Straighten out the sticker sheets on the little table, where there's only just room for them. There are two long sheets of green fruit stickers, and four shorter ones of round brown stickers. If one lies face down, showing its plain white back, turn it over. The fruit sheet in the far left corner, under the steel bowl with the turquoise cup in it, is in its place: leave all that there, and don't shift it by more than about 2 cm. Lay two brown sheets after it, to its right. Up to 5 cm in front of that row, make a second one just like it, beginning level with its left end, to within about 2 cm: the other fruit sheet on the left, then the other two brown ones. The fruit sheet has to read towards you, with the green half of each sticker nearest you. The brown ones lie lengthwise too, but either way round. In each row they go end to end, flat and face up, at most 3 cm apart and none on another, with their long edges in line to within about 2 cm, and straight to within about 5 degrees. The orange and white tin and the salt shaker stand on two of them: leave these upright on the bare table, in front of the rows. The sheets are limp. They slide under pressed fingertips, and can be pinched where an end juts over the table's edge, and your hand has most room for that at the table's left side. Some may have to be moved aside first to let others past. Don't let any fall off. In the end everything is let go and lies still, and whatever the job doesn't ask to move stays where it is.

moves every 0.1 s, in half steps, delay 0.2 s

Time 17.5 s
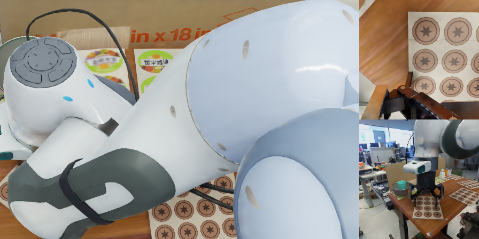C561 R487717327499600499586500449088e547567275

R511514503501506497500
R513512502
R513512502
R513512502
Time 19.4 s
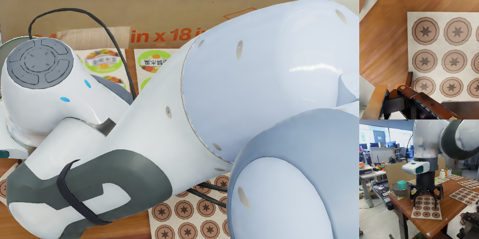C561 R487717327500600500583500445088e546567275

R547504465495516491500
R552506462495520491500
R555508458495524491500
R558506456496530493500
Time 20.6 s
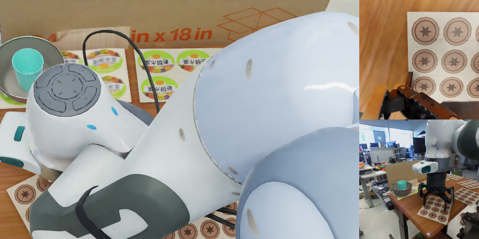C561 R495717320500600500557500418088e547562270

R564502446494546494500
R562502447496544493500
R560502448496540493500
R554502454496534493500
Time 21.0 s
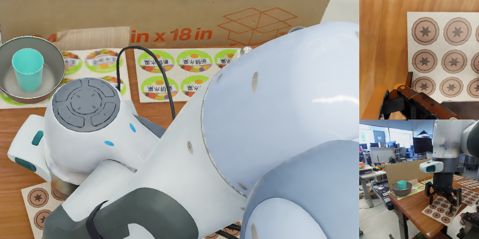C561 R500717316500600500539500408088e547560268

R547500460497530495500
R540498469497528495500
R534498474497522495500
R529498477495514496500
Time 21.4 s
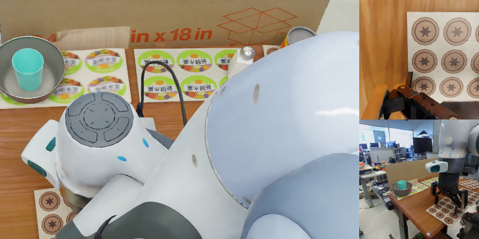C561 R504717312500600500524500403088e546558266

R523500483496510497500
R518502488496506497500
R514504492499504498500
R510506497
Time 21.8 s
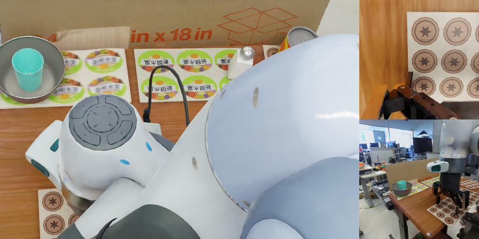C561 R505717312500600500521500402088e546558265

R510506497
R509506495
R510506494
R510506494
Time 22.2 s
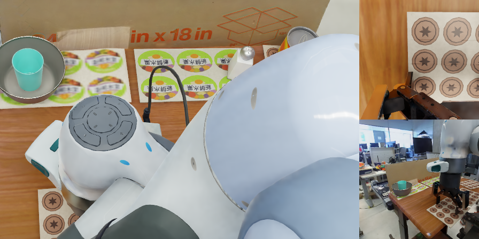C561 R505718312500600500521500402088e546558265

R510506494
R510506494
R510506494
R510506494
R510506494
R510506494
R510506494
R510506494
R510506494
R510484494
R510462494
R519450505
R532440516
R555434540501504497500
R570434555500506496500
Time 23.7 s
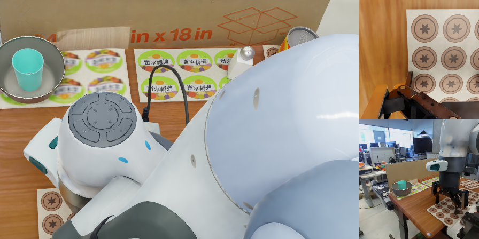C561 R504716312499600499520499402088e547557265

R573440560500506496500
R571446566500508496493
R568450568500508496493
R567450570498508497495
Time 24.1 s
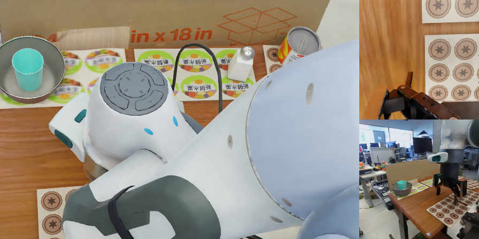C561 R511710320499600500517500401087e551555262

R552458551498506497500
R551458554498506497500
R552458556498506497500
R557456565497506499500
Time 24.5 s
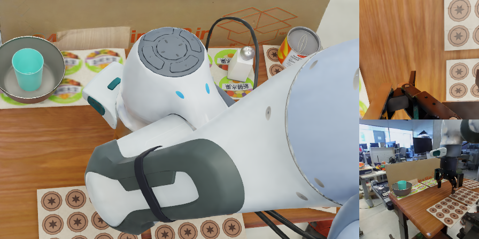C561 R520707330500600501513501401081e555555262

R548464553
R551466554497506499492
R551468559496506500492
R556466567496508500494
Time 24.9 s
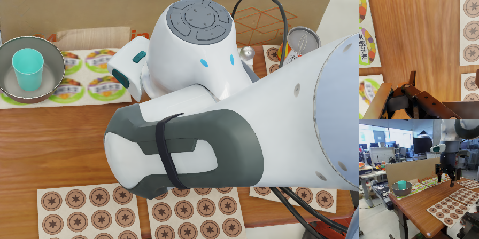C561 R528703339500600501510501401080e557555262

R545470555496506500500
R548470558497506502496
R550470561497506502500
R557466569497508502500
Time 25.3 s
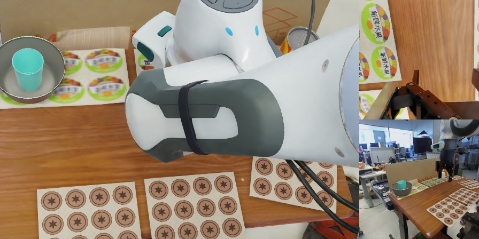C561 R535700347501600501507501400073e560556263

R547470556496506500500
R548470558496506500500
R548470561497506502500
R554466568497508502500
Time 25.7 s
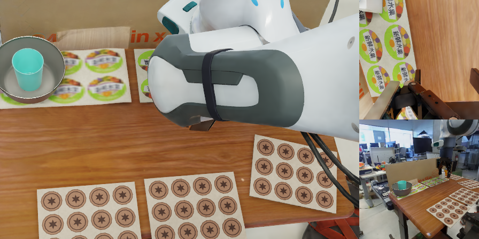C561 R542697356501600502503502400069e563558266

R545468555495506503500
R547468559495506503495
R548466562495506503495
R552464569497506504500
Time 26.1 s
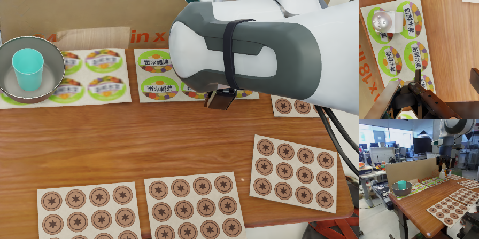C561 R549695365501600501500501400068e565561269

R541468557497506504500
R538472552497504504500
R533476546496504505500
R529476543496504505500
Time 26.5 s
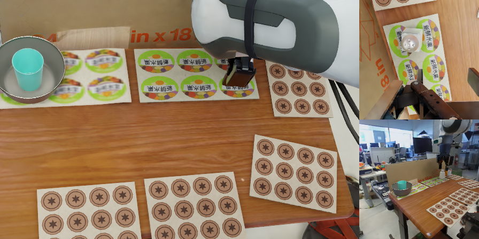C561 R557692374502600502497502400063e567565272

R526476538496504505500
R521476534
R517476527
R512480521
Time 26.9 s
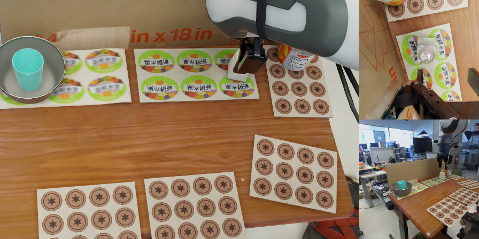C561 R561692380501600501494501400063e569568275

R511482516
R511486515497502504500
R511486515
R510486513
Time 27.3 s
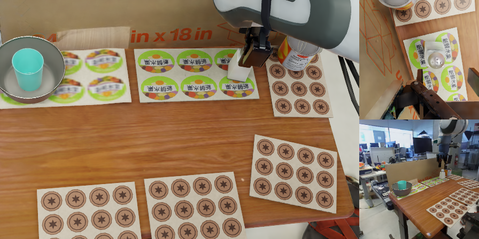C561 R563692383501600501494501400063e570571277

R508482510
R503480505
R502478503
R501476502
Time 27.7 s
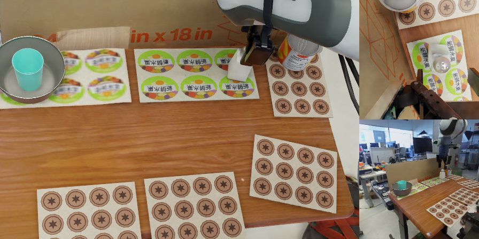C561 R565693384501600501493501400063e570572278

R500476500
R502474499
R500478500
R501482497
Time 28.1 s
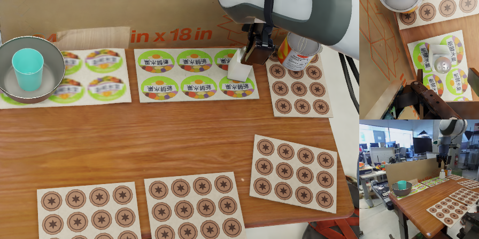C561 R565693385500600501493501400063e570573278

R500488496
R499492494
R499494494
R502496495
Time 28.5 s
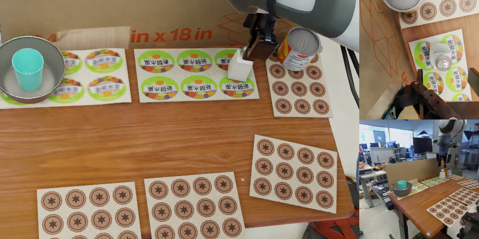C561 R565691385499600500493500400063e570572278

R502498495
R502500495
R502502495
R499502494
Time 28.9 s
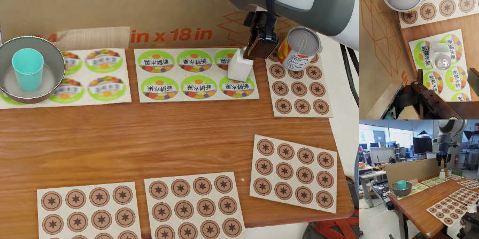C561 R565690385500600500493500400063e569572278

R500502496
hold
hold
hold
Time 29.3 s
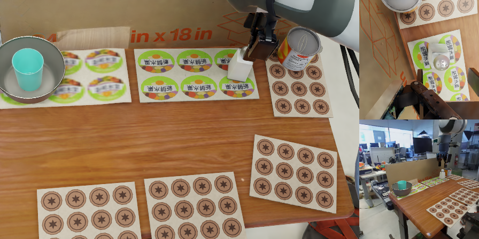C561 R565690385500600500493500400063e569572278

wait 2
R504512503500506500500
R507524505500512500500
R508542507500516500500
R506556510502516499500
R501554513503512501500
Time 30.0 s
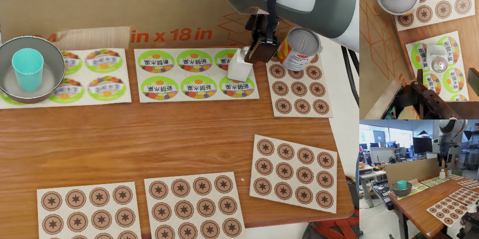C561 R566691384500600499491499400063e570572278

R495556516503508501500
R495552516503506501500
R495548519503506501500
R495542519
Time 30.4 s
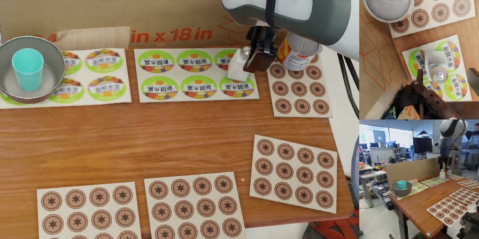C561 R567697383500600498487498401063e570574279

R496536521
R496532521
R497532523
R497532523
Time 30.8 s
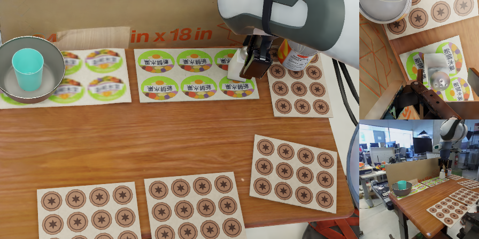C561 R567701382499600498486498401063e570576280

R497534523
R497530523
R497526523
R498520524
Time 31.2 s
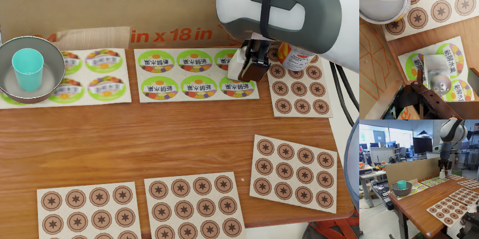C561 R567704382499600498486498401064e570577281

R498516524
R498516524
R498516524
R498514522
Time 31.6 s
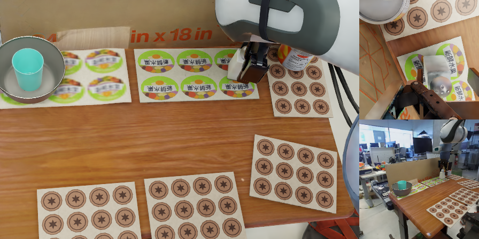C561 R567705382499600498485498401064e570578281

R501512518
R504508511
R504502507
hold
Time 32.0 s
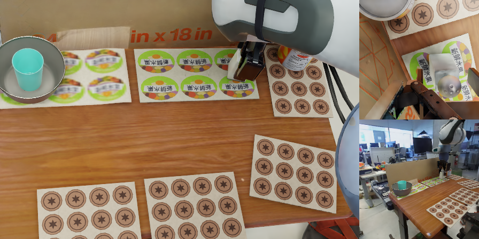C561 R566706385499600499484499401064e570580283

R502496499
R500496496
R499498494
R499498494
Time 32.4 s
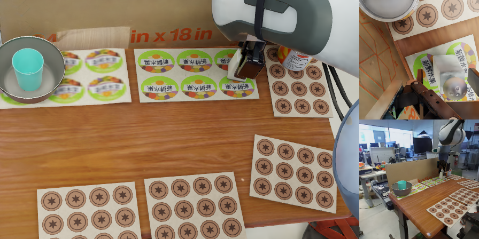C561 R567707386500600500484500401064e570581283

R499498494
R499498494
R499498494
R499498494
R499498494500498500460
R499498494500500500460
R499498494500500500460
R500496496500500500460
R501496497500500500460
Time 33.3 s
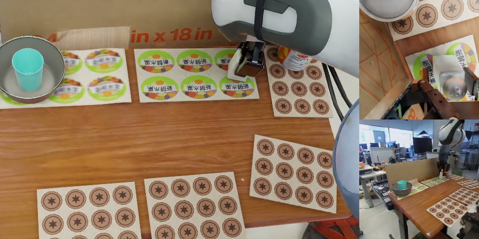C561 R567707386500600500484500401045e570581283

R501496497500500500468
R501496497500500500468
R501496497500500500468
hold
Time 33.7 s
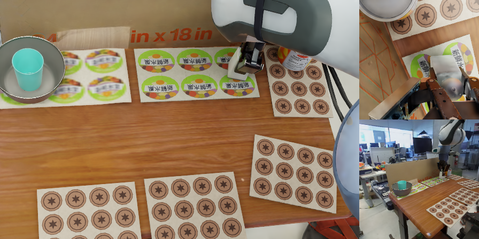C561 R566707385500600499484499401032e570580283

hold
hold
hold
R501480502
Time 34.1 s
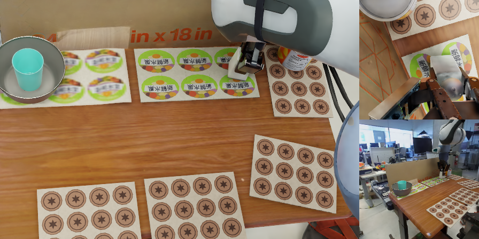C561 R566706385500600500485499401032e570579283

R501458502
R491450491
R478450478498498501490
R456460454497496502490
R437470437497494502490
R434478436497494502490
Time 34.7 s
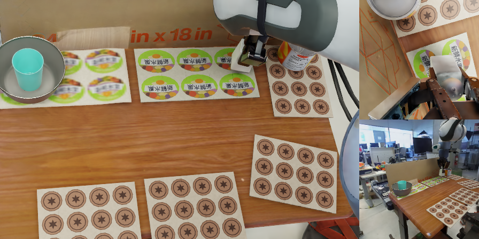C561 R566700385501600502485502401032e569576280

R432482435498494501490
R430484436498494501490
R426486434500494500490
R445488451
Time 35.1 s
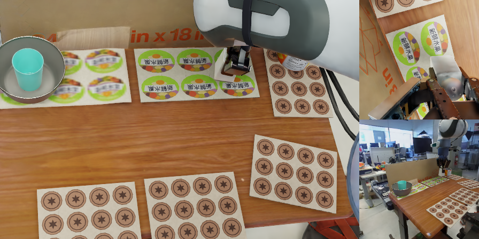C561 R556697377500600499488499401032e567569276

R445488451503494501490
R442488450503494501490
R434490443503494501490
R446490457
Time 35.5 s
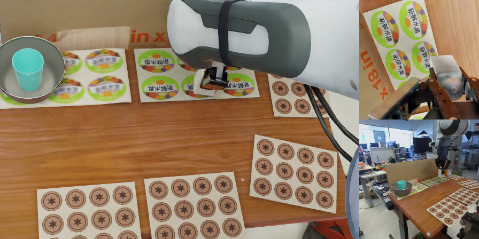C561 R547696368500600499491499400032e563564272

R442490454503494501490
R441490453503494501490
R433492446503494501490
R448492460
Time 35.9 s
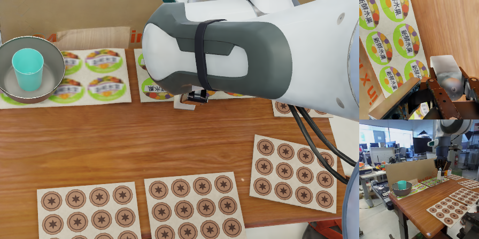C561 R539696360500600499494499400032e561560268

R443490459503494501490
R439490456503494501490
R431490449503494501490
R445490462
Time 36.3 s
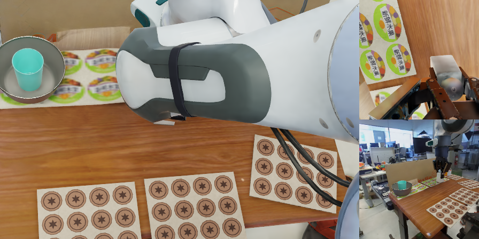C561 R530696352500600499497499400032e558557265

R444490460503494501490
R441490460503494501490
R430490452503492501490
R444490465503494501490
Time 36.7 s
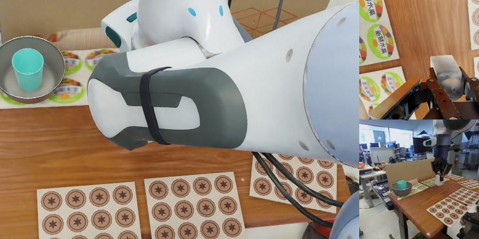C561 R521696344500600499500499400032e554555261

R441490464503494501490
R439490461503494501490
R429490455503494501490
R442490466
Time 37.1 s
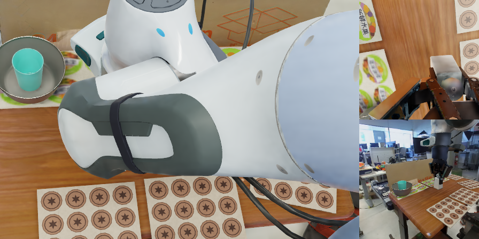C561 R513696337500600498503498400032e552553259

R439492465503494501490
R437494462504494503490
R429498455504494503490
R443496468503494501490
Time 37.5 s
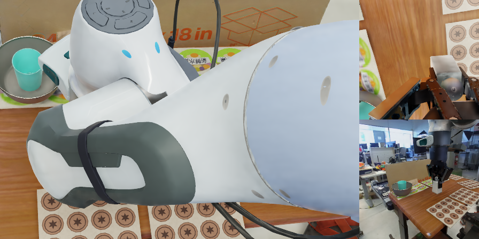C561 R505696329501600498506498400032e549552257

R440500467503494501490
R438504466504494500490
R426510459505494502490
R440506470504494503490
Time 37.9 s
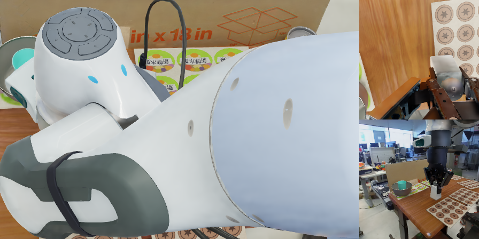C561 R497698322501600498509498400032e546551255

R436510467502494503490
R438512471502494503490
R436514472503494501490
R441514476
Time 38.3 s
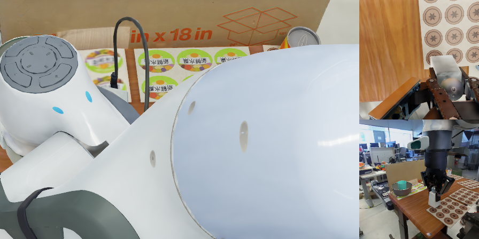C561 R489699314501600499511499401032e543551254

R445520483
R454524491500496504490
R462526498
R467526502
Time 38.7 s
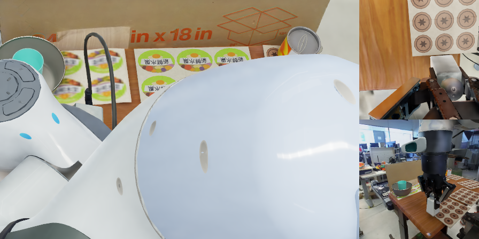C561 R483701308502600500514499401032e540551254

R469524506
R473518508
R475518512
R477520515
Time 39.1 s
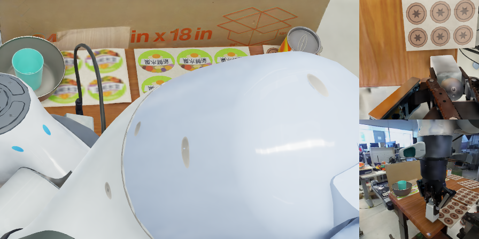C561 R480704306501600499515499401032e539553256

R477524517
R478522519
R478518519
R478512519
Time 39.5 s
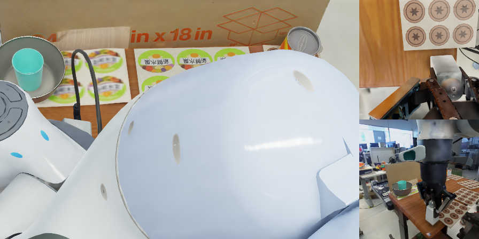C561 R480706305501600499515499401032e538553257

R478508522
R478506522
R478506522
R480508518
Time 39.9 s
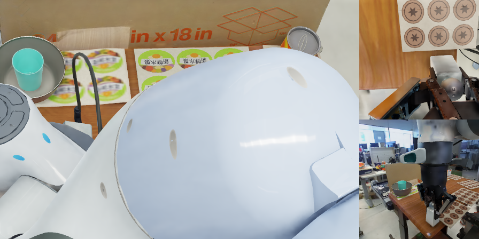C561 R480707305501600499515499401032e538554258

R484508513
R490506508
R497502504
hold
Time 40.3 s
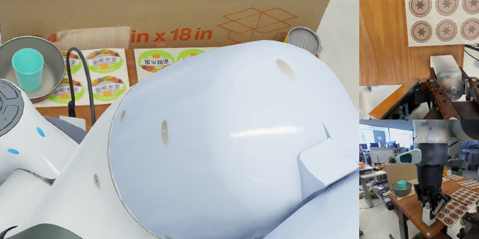C561 R477707307500600500515500401032e537555260

R502496499
R502496499
R503498498
R503498498
R503498498
R503498498
R503498498
R503498498
hold
R503500498
R503500498500500500523
R503500498500500500523
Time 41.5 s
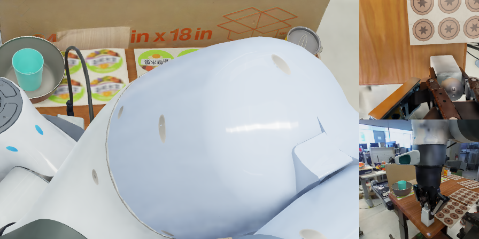C561 R477708308500600499515500401032e537556260

R501500497500500500523
R501500497500500500515
R501500497500500500505
hold
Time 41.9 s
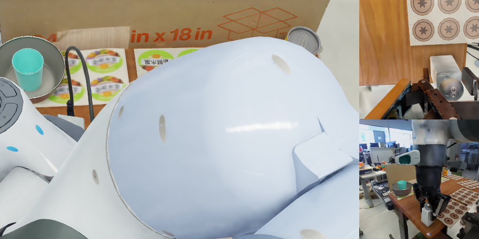C561 R477708308500600499515499401052e537556260

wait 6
R500476500
R500454500
R502438499
R504430495
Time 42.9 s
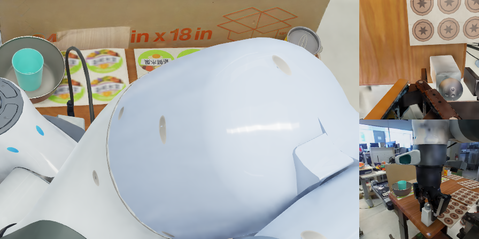C561 R477707308499600500515500401054e537555260

R509418491
R510406490495498496500
R520406498495496496500
R530408508496494497500
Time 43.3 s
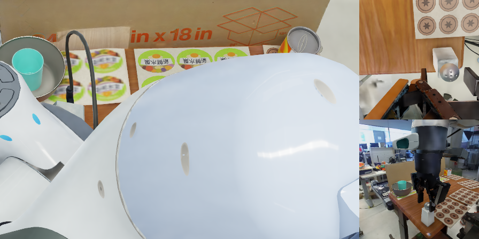C561 R476696309499600502514502401054e540550252

R550434527495494498505
R562458541495492498505
R562478546493492499500
R562492550491492500500
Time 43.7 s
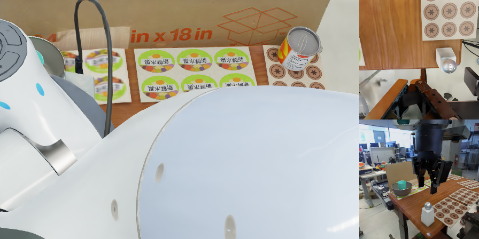C561 R480685313500600503515503401057e542546244

R559498556491492500500
R556498563491492500500
R537498550491492500500
R536502553489492501509
